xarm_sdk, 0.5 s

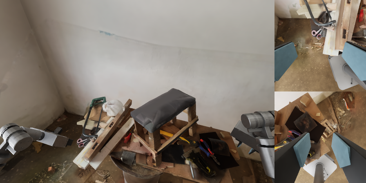R 435 -531 211, 22 -26 -94, -76 -65 0, 40. L 493 391 182, 48 -16 -87, -30 -95 1, 82. Base. Camera 64 2 793, 82 -1 -57, 0 -100 1
right.set_servo_cartesian([434.6, -530.5, 211.2, 180.0, -19.8, -49.5])
right.set_gripper_position(415)
left.set_servo_cartesian([492.7, 391.2, 181.7, 179.3, -30.1, -17.0])
left.set_gripper_position(850)
base.move(0.0, 0.0, 0.0)

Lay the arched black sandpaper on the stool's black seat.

right.set_servo_cartesian([434.6, -530.3, 211.2, 180.0, -19.8, -49.5])
right.set_gripper_position(417)
left.set_servo_cartesian([492.6, 391.1, 181.7, 179.1, -30.1, -16.9])
base.move(24.8, -4.9, 0.6)
